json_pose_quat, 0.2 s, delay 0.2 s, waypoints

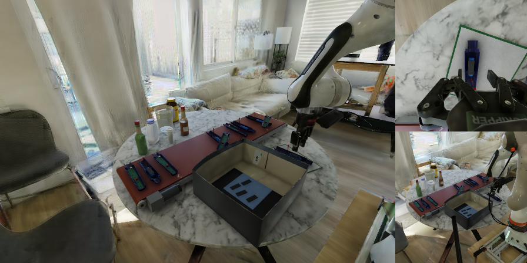R 389 -240 69, -1 0 -100, 1 100 0, 59. Camera 118 510 510, 71 -53 -46, -60 -80 -3
{"arm": {"position": [0.389, -0.240, 0.069], "rotation": [0.005, -0.005, -1.000, -0.001], "gripper": 0.059}}

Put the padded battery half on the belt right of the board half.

{"arm": {"position": [0.390, -0.241, 0.040], "rotation": [-0.002, 0.003, -1.000, 0.001]}}
